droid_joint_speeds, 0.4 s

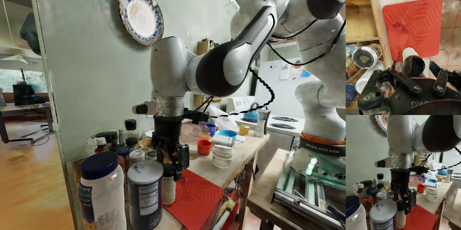R joints 46 28 17 -107 -10 133 -17, 295 563 98, -2 0 -100, -100 8 2, 82. Camera 51 766 333, 73 -65 -21, -66 -75 2

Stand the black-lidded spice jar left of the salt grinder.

[0.00, 0.00, 0.00, 0.00, 0.01, 0.00, -0.01, 0.06]
